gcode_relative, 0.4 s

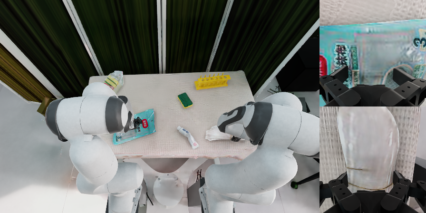R 333 -373 31, -1 -1 -100, -100 -6 1, 75. L 351 264 17, -1 0 -100, -28 96 1, 85. Camera -98 43 1098, 49 3 -87, 5 -100 -1

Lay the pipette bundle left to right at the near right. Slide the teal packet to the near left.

T1 G91 G1 X-5.2 Y1.8 Z-7.1 A0.0 B0.0 C0.0 S34.9
T2 G91 G1 X-5.0 Y-0.5 Z35.8 A0.3 B0.1 C0.0 S85.0
